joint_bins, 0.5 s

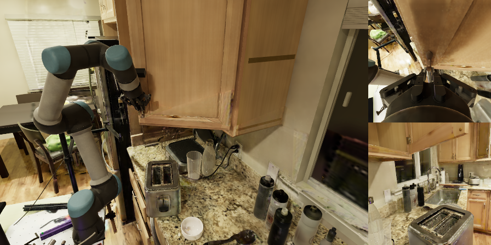R joints -236 -108 61 -27 -59 -120, 316 4 602, 30 49 -82, 86 -51 1, 14. Camera 127 -846 919, 39 82 -42, 90 -43 0

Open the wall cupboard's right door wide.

115 139 116 144 118 98 13
